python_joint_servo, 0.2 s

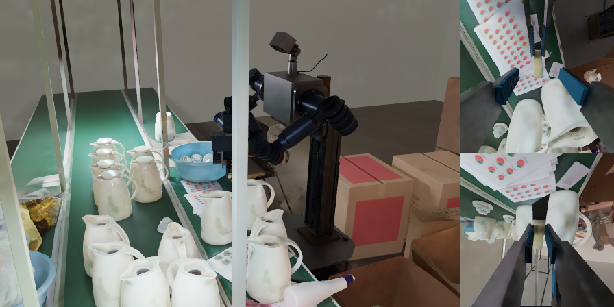R joints 136 -73 -2 104 14 -31 35, 335 33 155, 28 83 -49, -95 31 -2, 16. L joints -136 -110 153 -90 -42 117 26, 348 69 219, -4 -10 -99, -94 34 1, 56. Camera 950 1741 926, -32 -88 -34, -94 34 0
right.servo_j([2.373, -1.272, -0.034, 1.817, 0.248, -0.543, 0.613])
right.gripper.move(0.016)
left.servo_j([-2.368, -1.914, 2.664, -1.573, -0.736, 2.051, 0.446])
left.gripper.move(0.056)

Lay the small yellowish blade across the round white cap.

right.gripper.move(0.009)
left.servo_j([-2.353, -1.907, 2.677, -1.567, -0.725, 2.031, 0.462])
left.gripper.move(0.046)
